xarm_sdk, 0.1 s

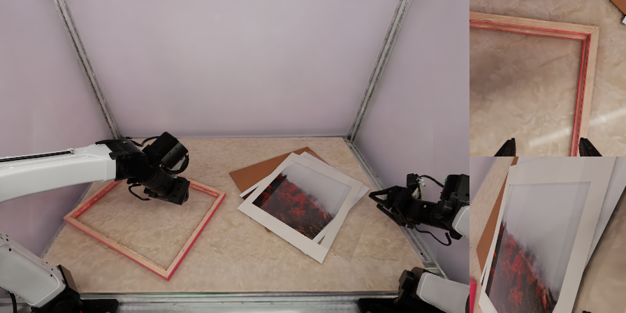R 257 -419 117, 74 40 -53, -19 -64 -74, 45. L 268 176 138, 41 -14 -90, -31 -95 1, 50. Camera -174 3 649, 77 0 -64, 0 -100 -1
right.set_servo_cartesian([257.4, -419.1, 117.3, -125.6, -23.8, -45.5])
right.set_gripper_position(422)
left.set_servo_cartesian([267.9, 175.8, 138.3, 179.4, -25.9, -18.0])
left.set_gripper_position(466)

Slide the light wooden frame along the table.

right.set_servo_cartesian([249.5, -437.0, 82.5, -111.2, -13.4, -54.3])
right.set_gripper_position(416)
left.set_servo_cartesian([248.7, 130.5, 94.7, 179.4, -5.8, -24.6])
left.set_gripper_position(449)
